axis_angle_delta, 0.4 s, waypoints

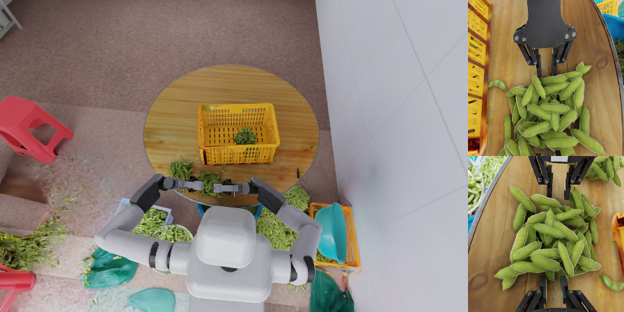R 442 81 18, 30 58 -76, 91 6 41, 17. L 441 218 21, 37 -51 -78, -91 -1 -42, 18. Camera -107 -1 1309, 51 2 -86, 9 -100 2

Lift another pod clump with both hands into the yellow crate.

right position: -0.2 0.0 0.1; rotation: -0.34 0.59 -0.74 0.2; gripper: 1.8
left position: -0.5 -0.7 0.1; rotation: -0.80 0.31 -0.52 1.3; gripper: 1.8
